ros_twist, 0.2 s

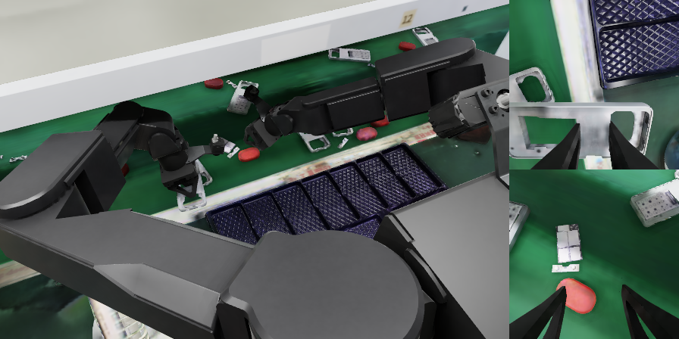R 573 22 66, 57 32 -76, 48 -88 -1, 56. L 452 225 88, -13 -19 -97, -98 14 11, 26. Camera -59 288 747, 59 -25 -77, -39 -92 0

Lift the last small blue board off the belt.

right_twist: {linear: {x: -0.008, y: 0.005, z: -0.010}, angular: {x: 0.01, y: 0.00, z: 0.04}}
right_gripper: {position: 0.058}
left_twist: {linear: {x: -0.013, y: 0.003, z: -0.003}, angular: {x: 0.02, y: -0.02, z: 0.01}}
left_gripper: {position: 0.021}
